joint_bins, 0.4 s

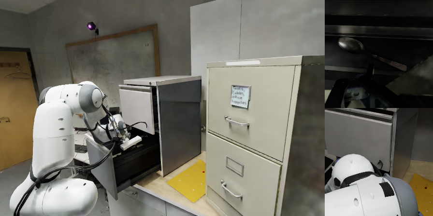R joints 29 16 -5 -125 -19 135 -36, 512 179 150, 5 -26 -96, -96 25 -12, 83. Camera -184 -539 760, 81 53 -24, 54 -84 -5

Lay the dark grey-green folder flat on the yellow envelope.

128 128 128 128 128 128 128 255
